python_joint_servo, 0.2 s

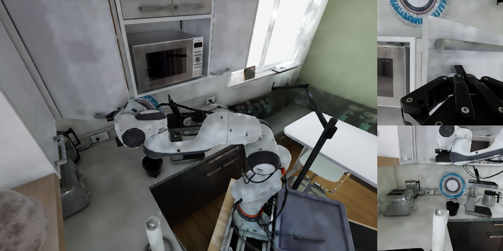R joints -47 -10 66 -96 -67 126 82, 678 113 765, 79 -57 -23, 58 81 -2, 1. Camera 72 612 1208, 35 -72 -60, -90 -44 0
arm.servo_j([-0.828, -0.173, 1.148, -1.684, -1.161, 2.197, 1.440])
arm.gripper.move(0.001)

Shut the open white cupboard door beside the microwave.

arm.servo_j([-0.899, -0.064, 1.223, -1.634, -1.306, 2.107, 1.507])
arm.gripper.move(0.000)
